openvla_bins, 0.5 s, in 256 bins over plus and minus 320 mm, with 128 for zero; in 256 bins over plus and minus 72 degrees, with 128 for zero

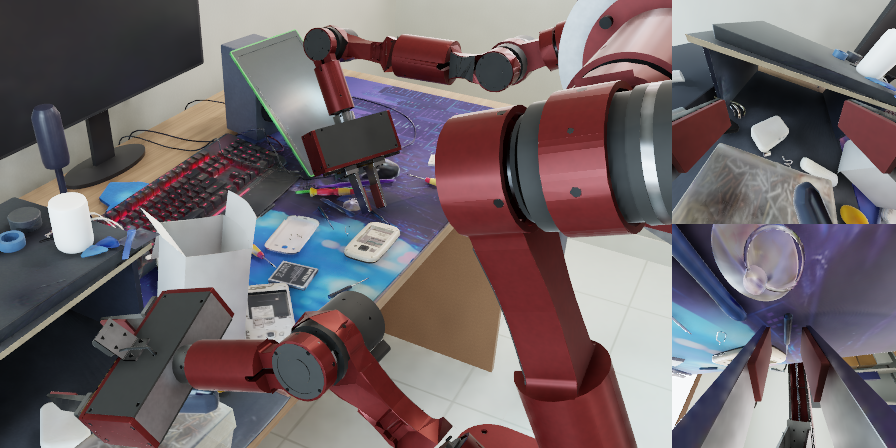R 63 -36 1392, 31 95 2, 83 -28 47, 24. L -260 146 852, -81 9 58, 36 -70 62, 92. Camera 716, 0 -85 -52

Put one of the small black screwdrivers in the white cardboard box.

128 130 129 128 128 128 64 128 128 128 128 128 128 254
